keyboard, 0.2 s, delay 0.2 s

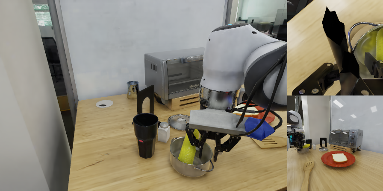R 175 360 379, 0 100 0, -95 0 32, 36. Camera 407, -1 41 91, 100 3 0

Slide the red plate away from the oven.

> d1 r37 w2 q1 x1
